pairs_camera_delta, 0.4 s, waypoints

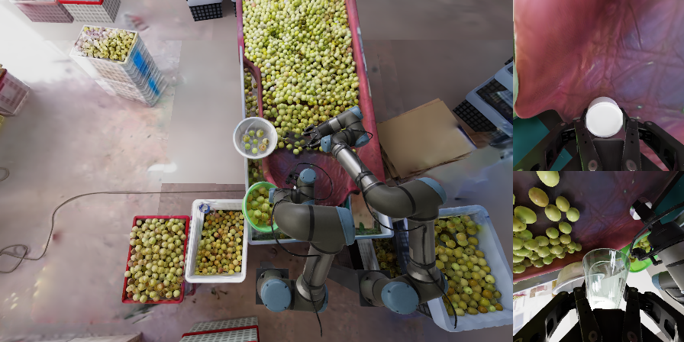R 245 -153 1295, -79 44 44, 15 82 -55, 62. L 253 111 1438, 1 27 96, 51 -83 23, 63. Camera 1432, 0 -28 -96

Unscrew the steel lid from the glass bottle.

R: grip=-41 | L: position x=+0 y=+1 z=+5 rotation rx=+0.0 ry=+0.0 rz=+0.1 grip=-40
